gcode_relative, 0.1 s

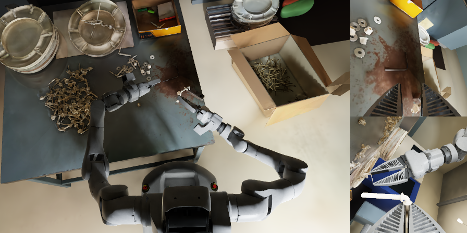R 525 -1 234, 57 80 17, -56 24 79, 5. L 659 128 158, 58 -56 -60, 5 -70 71, 33. Camera 4 30 1389, 34 0 -94, -2 -100 0

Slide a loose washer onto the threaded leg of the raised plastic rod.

T1 G91 G1 X2.0 Y0.5 Z-2.8 A2.2 B3.6 C0.5 S0.0
T2 G91 G1 X8.8 Y6.1 Z-7.6 A3.8 B-0.3 C-0.4 S73.2
